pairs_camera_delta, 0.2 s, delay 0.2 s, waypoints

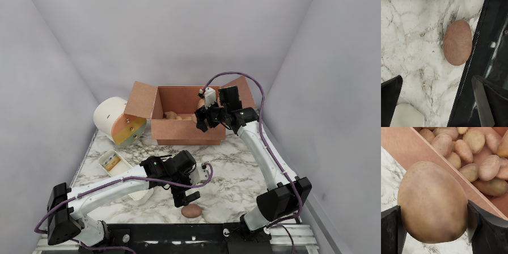R 58 -28 717, -58 -9 81, 71 -54 44, 68. L -24 272 667, 49 55 68, 22 68 -70, 92. Camera 851, 0 -62 -78

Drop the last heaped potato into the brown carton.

R: position x=+0 y=+1 z=+1 rotation rx=-0.2 ry=-0.1 rz=+0.0 grip=-41 | L: position x=+17 y=+26 z=+10 rotation rx=+0.1 ry=-2.8 rz=+6.7 grip=+1
